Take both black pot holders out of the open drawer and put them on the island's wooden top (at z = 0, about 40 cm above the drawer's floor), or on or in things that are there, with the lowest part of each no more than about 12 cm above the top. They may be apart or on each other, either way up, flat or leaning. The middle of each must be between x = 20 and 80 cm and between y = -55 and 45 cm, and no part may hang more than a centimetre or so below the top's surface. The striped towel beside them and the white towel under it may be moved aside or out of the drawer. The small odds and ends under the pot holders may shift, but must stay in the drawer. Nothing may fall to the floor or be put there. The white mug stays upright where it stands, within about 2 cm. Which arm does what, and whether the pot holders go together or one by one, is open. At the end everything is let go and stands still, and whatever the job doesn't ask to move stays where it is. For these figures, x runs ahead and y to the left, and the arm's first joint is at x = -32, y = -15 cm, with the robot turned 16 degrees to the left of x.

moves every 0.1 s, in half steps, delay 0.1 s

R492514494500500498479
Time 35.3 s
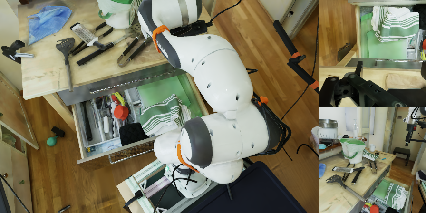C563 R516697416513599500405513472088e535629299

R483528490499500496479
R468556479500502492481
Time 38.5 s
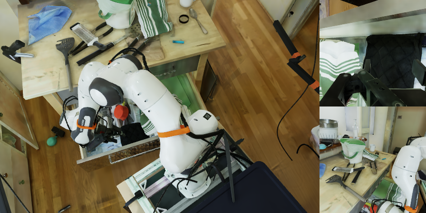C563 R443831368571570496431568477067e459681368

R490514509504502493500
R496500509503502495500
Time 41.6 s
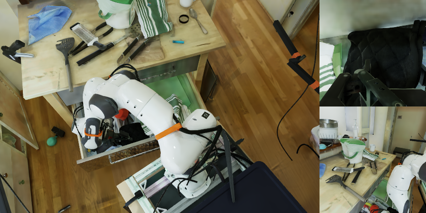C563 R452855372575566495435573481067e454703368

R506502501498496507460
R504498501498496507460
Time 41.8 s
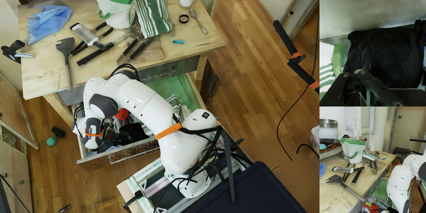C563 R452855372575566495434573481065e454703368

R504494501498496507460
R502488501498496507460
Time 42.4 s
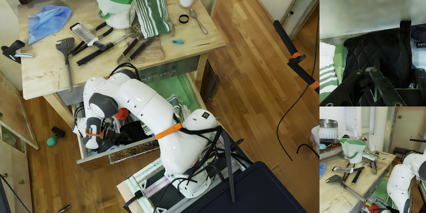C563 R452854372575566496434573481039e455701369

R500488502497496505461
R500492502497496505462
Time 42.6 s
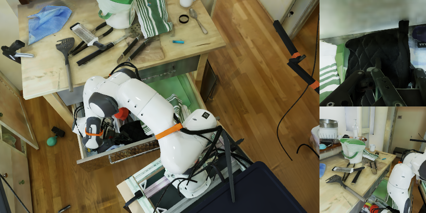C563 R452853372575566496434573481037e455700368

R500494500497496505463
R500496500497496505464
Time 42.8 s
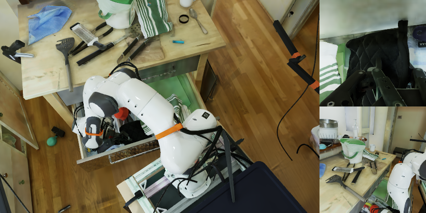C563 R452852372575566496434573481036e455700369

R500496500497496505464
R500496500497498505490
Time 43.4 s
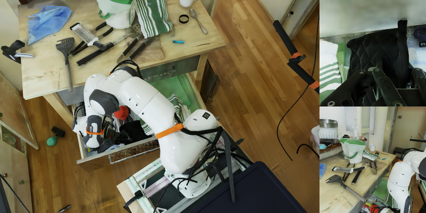C563 R452852372573568496433571479034e456698370

R498478500
R495458503
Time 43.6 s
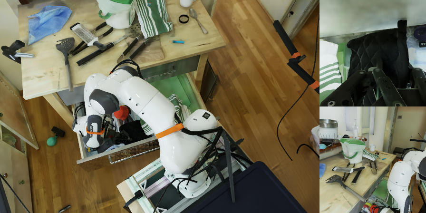C563 R452851372573568496433571479034e456697370

R493440504
R487416505500500500468
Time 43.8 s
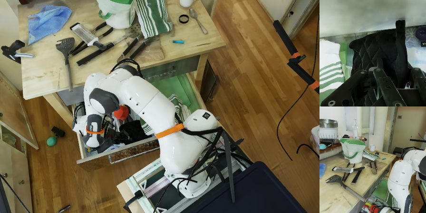C563 R452849373573568496432571479029e456694370

R484396504500500498471
R484370504500500498473
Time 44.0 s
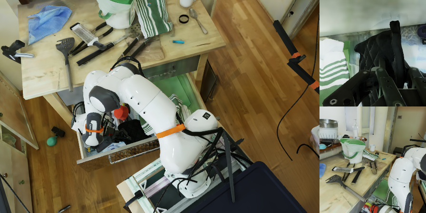C563 R451844373572570497432570479025e457690370

R486350501499500496475
R489346498499502494477
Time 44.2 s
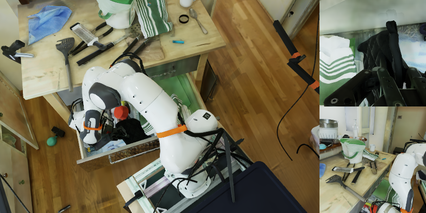C563 R449836375571570498431569478022e459683369

R493350498499504494478
R499378494498504492480
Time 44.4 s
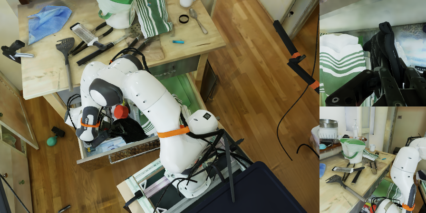C563 R447826375571570498431569478018e461676368

R502404493498504492482
R505438488498504492482
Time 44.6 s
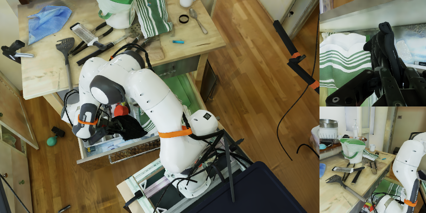C563 R447819376571570499431569478018e463671367

R505462486499506494482
R505474486497506495490
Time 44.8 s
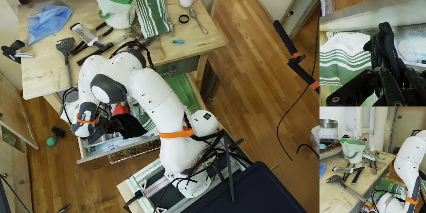C563 R447817376571570499431569478018e464669366

R503478487497506495490
R499480488497506495490
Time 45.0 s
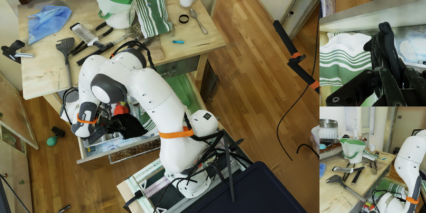C563 R448817376572570499432570478018e464668366

R497480488499506494490
R496480493499504494490
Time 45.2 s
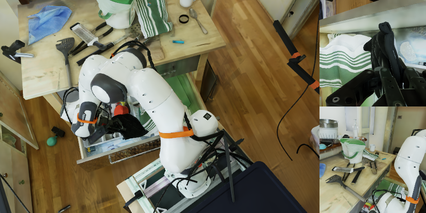C563 R448817375572569497432570478018e464668366

R495484497
R494490501
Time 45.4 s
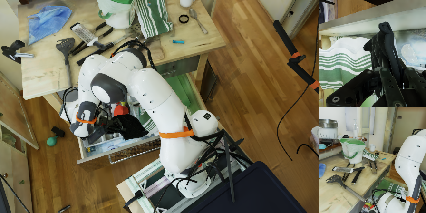C563 R448815374573568496432571478018e464668366

R494498501
R496502501
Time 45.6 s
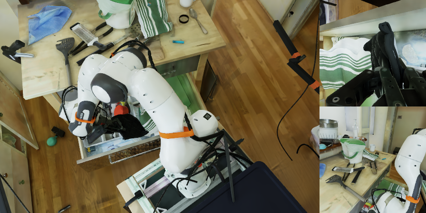C563 R448814374573568496433571479018e464667366

R498504500
R498506500
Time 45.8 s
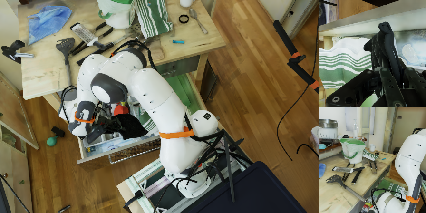C563 R448814374573568496433571479018e464667366

R500506502
R500506502
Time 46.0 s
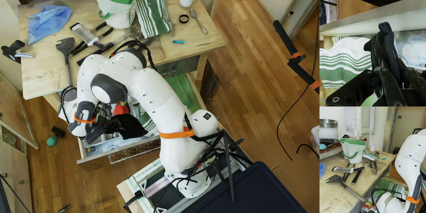C563 R447814374573568496433571478018e464667366

R500506502
R500506502
R500506502
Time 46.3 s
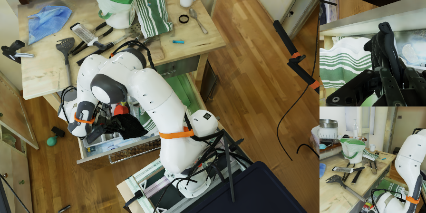C563 R448814374573568496433571479018e464667366

R500506500
R500504500
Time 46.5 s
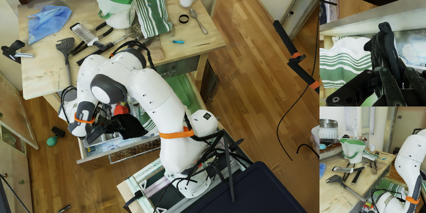C563 R448814374573568496433571479018e464668366

hold
hold
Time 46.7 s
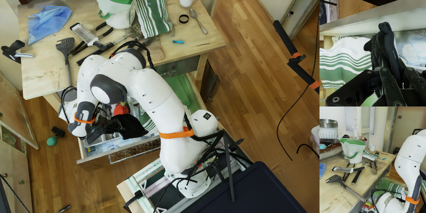C563 R448815374574568496433571479018e464668366

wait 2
R505484503
R512468505502500500490
R526434512505498495490
R537402518507498494490
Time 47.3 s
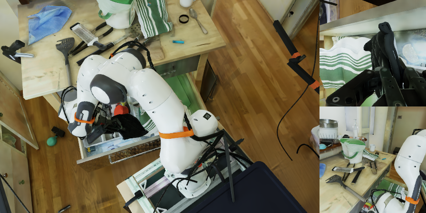C563 R448813375574567496434572479018e464667365

R550366521510496491490
R561344522512496491490
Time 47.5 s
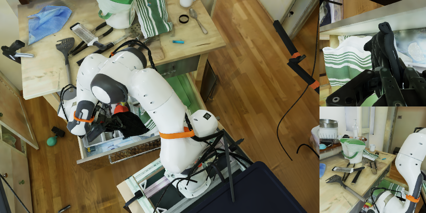C563 R450807377576565498436574480018e466663364

R569330522512496491490
R575328521512496491490
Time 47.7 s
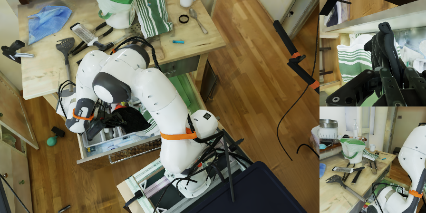C563 R453796379578562501439577482018e469656361

R577328520512496491490
R578332518512496491490
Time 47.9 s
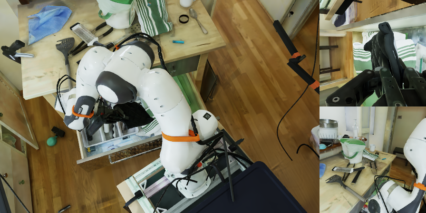C563 R457784381580559503442580483017e474649357

R579336520512494491490
R579338520512494491490
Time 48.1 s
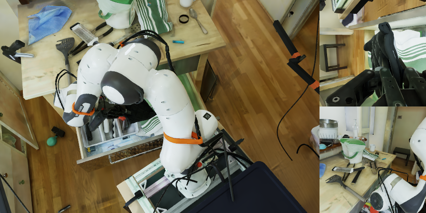C563 R460775383582557505444581485017e478644354

R582342532512494491490
R584346541514494490490
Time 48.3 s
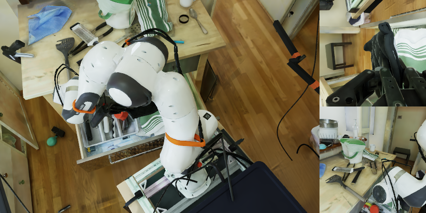C563 R464764384584554507447584486017e483639350

R587358563516492490490
R589368579516492488490
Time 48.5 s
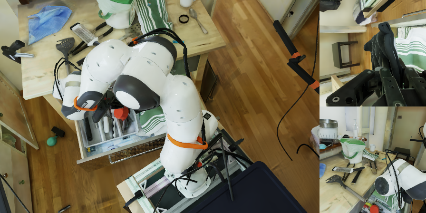C563 R470750388586551509450586489017e490634345

R590386600514490490490
R589402614512490491490
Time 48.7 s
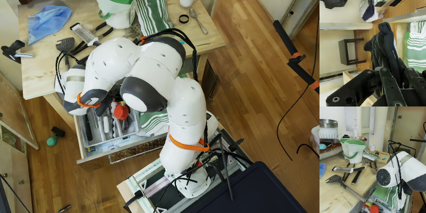C563 R476741394587548512453588491017e495631342

R585424630511490493490
R583440636509492494490
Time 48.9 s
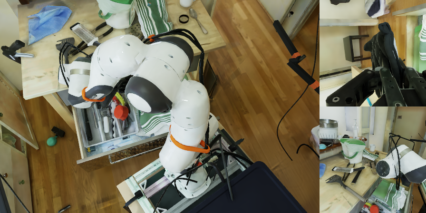C563 R481735403588546514455589492017e498630341

R576462642507492494490
R565478651505492495490
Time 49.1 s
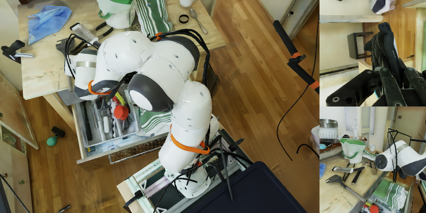C563 R488731413589543515457590493017e500629342

R557490657505490497490
R550500663505490495490
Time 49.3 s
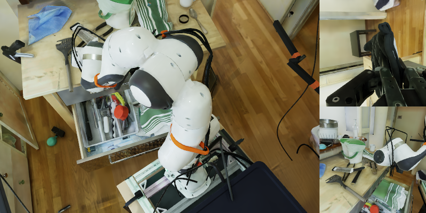C563 R493729423589542517458591493017e501630345

R546508666505490495490
R545512666505490495490
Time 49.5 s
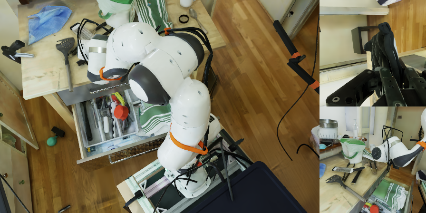C563 R497729434589541518460591494017e501631348

R540528655505490495490
R535542644504492493490
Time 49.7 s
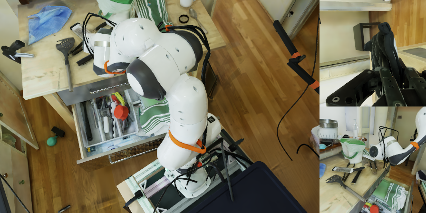C563 R501730445590540520461592494017e499633353

R527562619503492495490
R519576602503494497490
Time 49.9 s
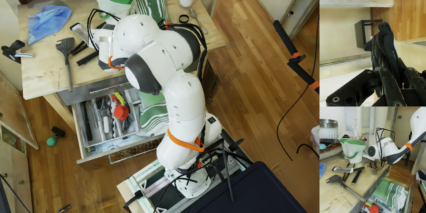C563 R504732451590538521462592494017e498636357

R509582580501494498490
R505580565502494500490
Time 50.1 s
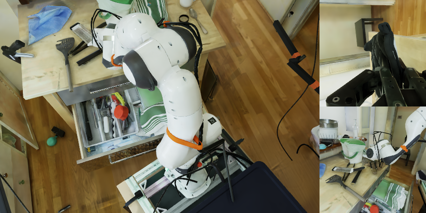C563 R506739458590538521463593493017e496640363

R502564549504494499490
R497556538505494503490
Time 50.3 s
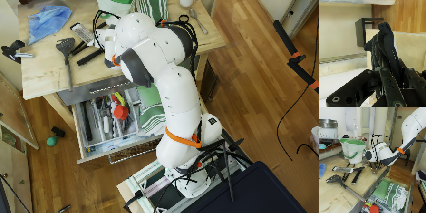C563 R506743460591536521464593494017e494642366

R496542528503494503490
R495538522501494504490
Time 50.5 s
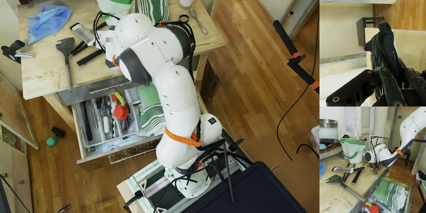C563 R507743461591536521465593495017e493644367

R495534520499494504490
R495534520499494504490
